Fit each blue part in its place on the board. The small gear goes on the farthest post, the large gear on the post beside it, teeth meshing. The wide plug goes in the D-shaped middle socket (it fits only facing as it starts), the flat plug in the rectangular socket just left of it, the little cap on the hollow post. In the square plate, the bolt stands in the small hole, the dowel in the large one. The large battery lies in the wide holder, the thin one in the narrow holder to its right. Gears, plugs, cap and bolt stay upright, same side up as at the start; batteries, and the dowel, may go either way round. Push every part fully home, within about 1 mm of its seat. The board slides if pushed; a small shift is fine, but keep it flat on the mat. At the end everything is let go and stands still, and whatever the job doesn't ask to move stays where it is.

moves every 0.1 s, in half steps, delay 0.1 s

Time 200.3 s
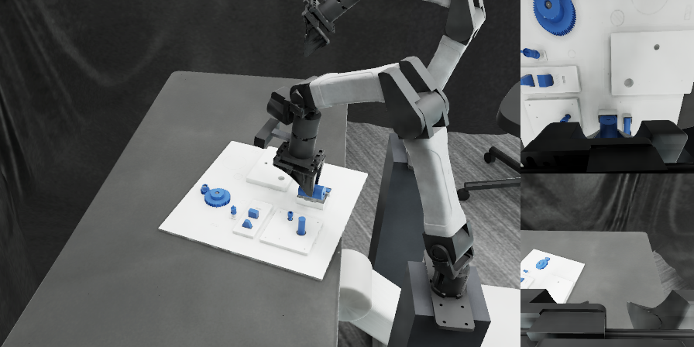C537 R530655581425566504509504599074 L534699491494600507538496592030

L502526498
L502526498
L502526498
L502526500
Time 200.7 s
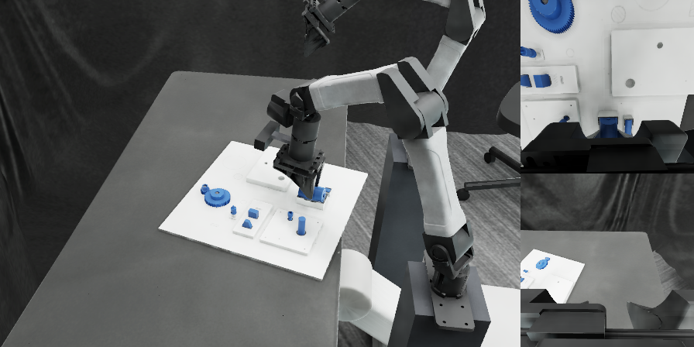C537 R530655581425566504509504599074 L534700491494600506538496592030

L502528500
L500526500
L500528500
L502530500
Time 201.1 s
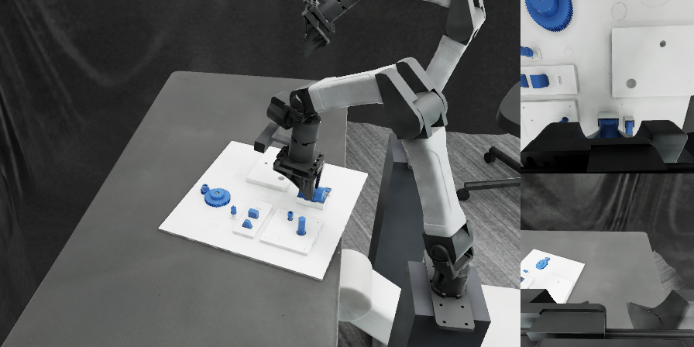C537 R530655581425566504509504599074 L534701491494600506538497592030

L500500500
hold
L500500500
hold
L500498500
hold
L500498500500500500514
L500498500500500500513
L500498500500500500513
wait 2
